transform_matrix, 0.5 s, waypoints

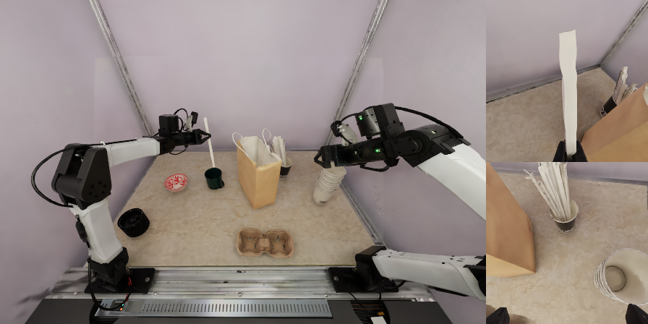R 274 -302 319, 68 20 -71, 21 -97 -7, 94. L 512 162 267, 64 -72 -27, -59 -68 43, 5. Camera -155 -4 663, 77 0 -64, 0 -100 0
right matrix: 0.706 0.213 0.676 0.274 0.101 -0.974 0.202 -0.302 0.701 -0.074 -0.709 0.319; gripper: 0.094
left matrix: 0.492 -0.591 0.640 0.512 0.118 -0.683 -0.721 0.162 0.863 0.430 -0.266 0.267; gripper: 0.005

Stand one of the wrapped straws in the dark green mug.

right matrix: 0.820 0.063 0.569 0.267 0.056 -0.998 0.029 -0.374 0.570 0.008 -0.822 0.296
left matrix: 0.567 -0.544 0.618 0.540 0.140 -0.676 -0.723 0.175 0.811 0.497 -0.307 0.250
